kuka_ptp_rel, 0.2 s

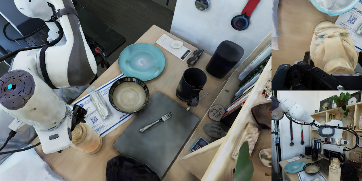R joints 10 18 -44 -111 15 123 -56, 519 -311 216, 0 0 -100, -25 97 0, 88. Camera 773 -280 826, -30 34 -89, 76 65 -1

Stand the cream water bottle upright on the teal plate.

PTP_REL {A1 0.01, A2 -0.05, A3 -0.01, A4 -0.08, A5 -0.05, A6 0.04, A7 0.00}
GRIP(88.2)
